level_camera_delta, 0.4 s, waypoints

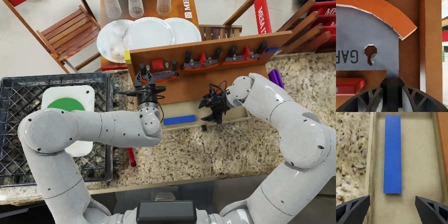R 166 879 274, -51 85 -8, -15 0 99, 49. L -87 757 403, -15 22 97, -99 0 -15, 24. Camera 974, 1 95 30, 100 -1 0

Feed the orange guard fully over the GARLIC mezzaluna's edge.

R500500500500500500501 L495490523501499500476
